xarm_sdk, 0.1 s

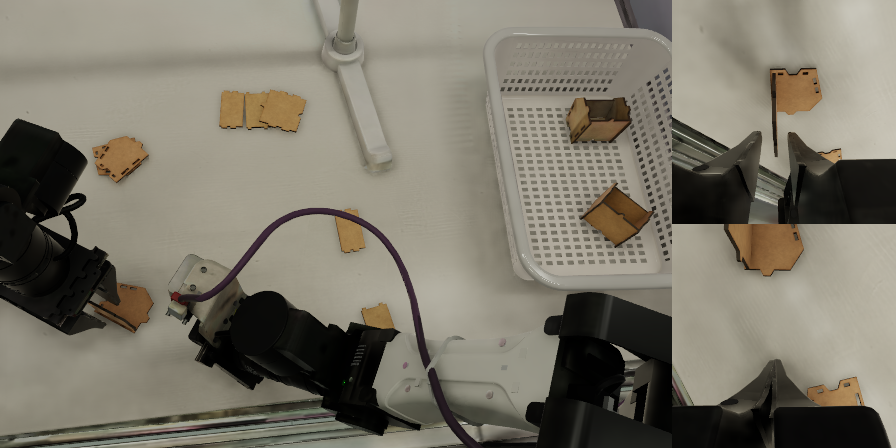R 152 85 20, 31 76 -57, 91 -42 -6, 0. L 181 203 62, 2 -1 -100, 88 -47 2, 21. Camera 21 5 719, 37 -9 -93, -2 -100 9
right.set_servo_cartesian([151.7, 85.2, 20.1, -174.4, -54.7, 60.6])
right.set_gripper_position(0)
left.set_servo_cartesian([180.7, 202.7, 61.7, 178.8, 0.0, 62.2])
left.set_gripper_position(211)

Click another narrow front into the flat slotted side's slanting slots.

right.set_servo_cartesian([178.6, 76.7, 72.3, -159.8, -52.8, 42.7])
right.set_gripper_position(394)
left.set_servo_cartesian([165.6, 208.4, 73.3, 182.2, 0.3, 61.8])
left.set_gripper_position(212)
